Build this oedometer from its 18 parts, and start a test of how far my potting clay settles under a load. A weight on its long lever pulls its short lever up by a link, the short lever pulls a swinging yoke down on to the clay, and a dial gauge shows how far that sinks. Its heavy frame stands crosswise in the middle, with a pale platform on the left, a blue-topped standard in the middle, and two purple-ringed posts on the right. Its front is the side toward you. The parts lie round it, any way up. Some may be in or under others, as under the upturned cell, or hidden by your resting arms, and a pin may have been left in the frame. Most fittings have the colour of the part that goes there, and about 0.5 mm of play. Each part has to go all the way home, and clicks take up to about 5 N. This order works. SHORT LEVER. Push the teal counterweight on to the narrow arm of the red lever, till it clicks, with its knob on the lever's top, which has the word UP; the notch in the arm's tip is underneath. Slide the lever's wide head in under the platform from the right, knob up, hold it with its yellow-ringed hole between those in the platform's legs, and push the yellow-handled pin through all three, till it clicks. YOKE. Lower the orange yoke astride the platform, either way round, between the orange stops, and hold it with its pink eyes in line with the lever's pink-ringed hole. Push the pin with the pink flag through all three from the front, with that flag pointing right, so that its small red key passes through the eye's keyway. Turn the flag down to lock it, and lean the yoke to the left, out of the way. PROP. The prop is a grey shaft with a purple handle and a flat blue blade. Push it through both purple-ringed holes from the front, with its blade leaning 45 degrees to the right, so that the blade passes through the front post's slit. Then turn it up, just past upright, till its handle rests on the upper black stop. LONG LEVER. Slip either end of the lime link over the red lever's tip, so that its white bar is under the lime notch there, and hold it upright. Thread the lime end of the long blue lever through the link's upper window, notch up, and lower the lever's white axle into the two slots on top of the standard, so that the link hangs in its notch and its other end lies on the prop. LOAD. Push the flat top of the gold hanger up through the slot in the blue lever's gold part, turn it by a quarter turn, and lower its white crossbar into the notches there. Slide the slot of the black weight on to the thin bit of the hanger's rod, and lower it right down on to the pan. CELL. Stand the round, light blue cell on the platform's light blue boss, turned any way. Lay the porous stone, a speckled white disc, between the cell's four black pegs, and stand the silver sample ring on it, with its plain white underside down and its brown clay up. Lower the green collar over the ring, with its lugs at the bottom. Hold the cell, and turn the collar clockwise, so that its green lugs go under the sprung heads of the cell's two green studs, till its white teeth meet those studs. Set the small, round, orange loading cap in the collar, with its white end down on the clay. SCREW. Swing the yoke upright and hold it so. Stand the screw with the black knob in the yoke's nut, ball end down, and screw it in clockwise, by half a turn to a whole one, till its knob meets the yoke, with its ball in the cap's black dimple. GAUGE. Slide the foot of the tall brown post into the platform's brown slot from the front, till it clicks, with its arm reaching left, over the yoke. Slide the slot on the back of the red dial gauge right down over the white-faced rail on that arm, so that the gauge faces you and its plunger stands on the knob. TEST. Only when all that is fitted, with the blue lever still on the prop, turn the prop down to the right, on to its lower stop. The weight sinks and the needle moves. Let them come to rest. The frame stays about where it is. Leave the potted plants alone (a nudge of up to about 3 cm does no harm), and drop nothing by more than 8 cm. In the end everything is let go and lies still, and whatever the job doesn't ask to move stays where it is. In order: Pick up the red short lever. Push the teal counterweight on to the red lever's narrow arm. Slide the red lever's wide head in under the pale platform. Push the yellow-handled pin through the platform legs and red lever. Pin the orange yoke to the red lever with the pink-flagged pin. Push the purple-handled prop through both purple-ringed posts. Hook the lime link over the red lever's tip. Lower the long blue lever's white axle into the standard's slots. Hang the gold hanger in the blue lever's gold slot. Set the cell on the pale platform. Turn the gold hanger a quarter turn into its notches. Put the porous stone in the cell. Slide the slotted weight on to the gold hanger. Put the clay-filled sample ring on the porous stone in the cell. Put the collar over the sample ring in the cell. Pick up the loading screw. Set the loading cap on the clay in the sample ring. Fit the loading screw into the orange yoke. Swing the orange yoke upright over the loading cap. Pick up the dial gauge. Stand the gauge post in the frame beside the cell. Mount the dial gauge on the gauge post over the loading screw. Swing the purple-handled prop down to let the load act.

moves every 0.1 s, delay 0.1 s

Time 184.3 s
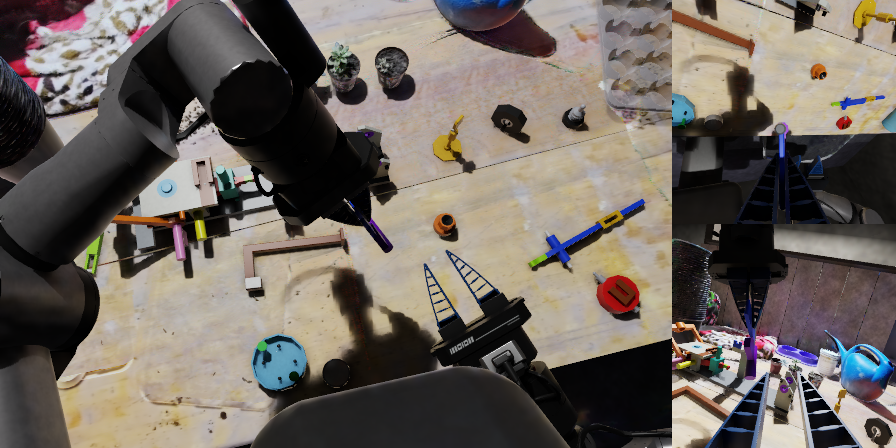C572 R528668290448484584584472547027e618641238 L507660300540590485580473553005e432612269

R477509499501495500500 Le499492499
R477506504501496500500 Le499492499
R486502504
R495500502
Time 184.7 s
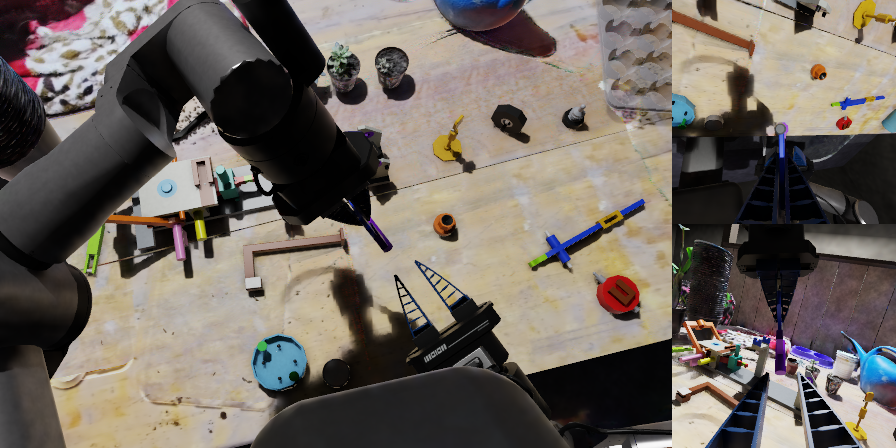C572 R520672289443484580581472552027e614647239 L507659300540590485580473553005e432611269

hold
hold
hold
hold
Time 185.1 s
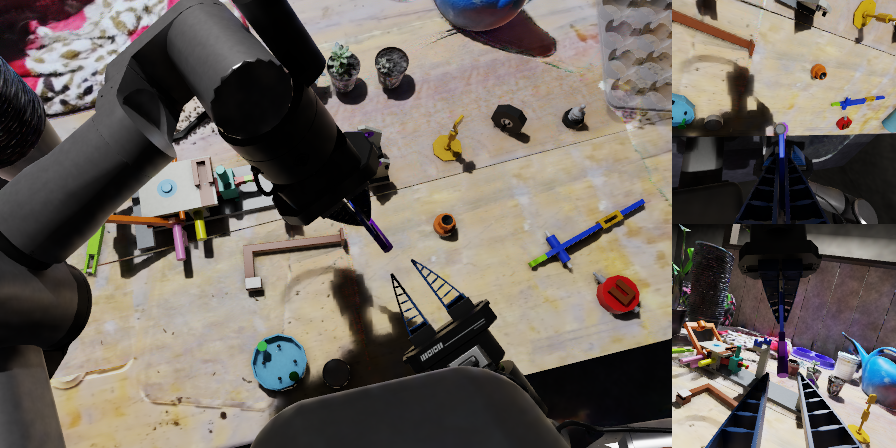C572 R519672289443484580581472552027e614648239 L507660300540590485580473553005e432611269

hold
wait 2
R494499508
R488497517
R486494520
